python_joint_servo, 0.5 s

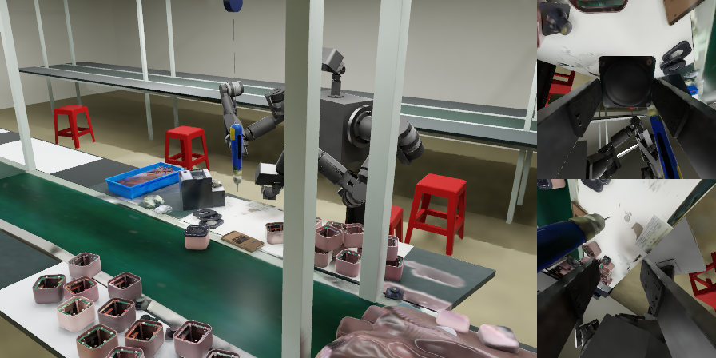R joints 155 -76 74 109 88 -124 -62, 311 -245 251, 2 59 -81, -64 -62 -46, 42. L joints -137 -86 132 -95 -71 93 -127, 388 82 189, -16 -65 -74, 90 -40 16, 52. Camera 1340 1479 853, -53 -78 -34, -83 56 0
right.servo_j([2.711, -1.332, 1.288, 1.900, 1.537, -2.162, -1.074])
right.gripper.move(0.042)
left.servo_j([-2.396, -1.494, 2.299, -1.654, -1.236, 1.631, -2.223])
left.gripper.move(0.052)

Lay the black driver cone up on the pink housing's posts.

right.servo_j([2.701, -1.310, 1.270, 1.828, 1.457, -2.155, -1.117])
left.servo_j([-2.433, -1.517, 2.371, -1.649, -1.179, 1.658, -2.282])
left.gripper.move(0.040)
